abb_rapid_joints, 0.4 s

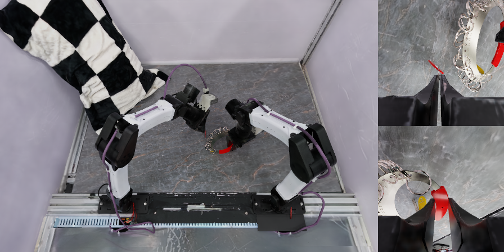R joints 29 95 64 -59 1 87, 225 -137 59, -1 0 -100, -85 -53 1, 18. L joints -38 109 79 -30 25 3, 298 -17 84, 10 -62 -77, -76 -55 35, 2. Camera -167 14 956, 48 3 -88, 1 -100 -3
T_ROB_R: MoveAbsJ [29.1,94.7,63.6,-59.5,0.6,87.4], vmax, fine, tool0;
T_ROB_R: g_MoveTo 18.3;
T_ROB_L: MoveAbsJ [-37.7,108.7,79.0,-29.7,25.3,3.2], vmax, fine, tool0;
T_ROB_L: g_MoveTo 1.5;

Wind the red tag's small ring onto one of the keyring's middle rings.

T_ROB_R: MoveAbsJ [29.1,94.7,64.1,-60.4,0.8,87.4], vmax, fine, tool0;
T_ROB_R: g_MoveTo 0.0;
T_ROB_L: MoveAbsJ [-37.7,108.7,79.0,-29.7,25.3,3.3], vmax, fine, tool0;
T_ROB_L: g_MoveTo 0.0;
